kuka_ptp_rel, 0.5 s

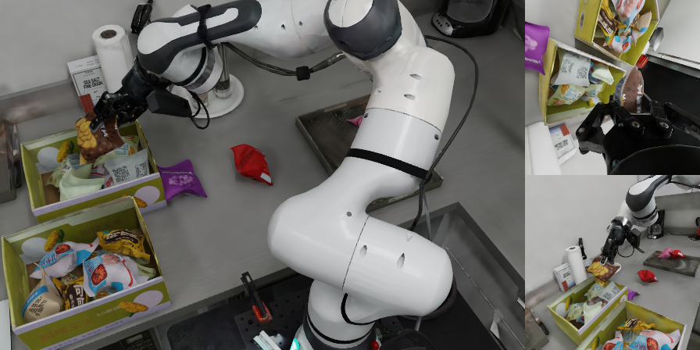R joints -48 56 66 -115 -1 148 -19, 602 268 287, 0 76 -65, -39 60 70, 55. Camera -301 267 1103, 59 -25 -76, -40 -92 -1

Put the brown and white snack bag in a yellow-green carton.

PTP_REL {A1 9.49, A2 11.49, A3 -6.40, A4 10.37, A5 -3.73, A6 1.20, A7 -5.05}
GRIP(54.7)
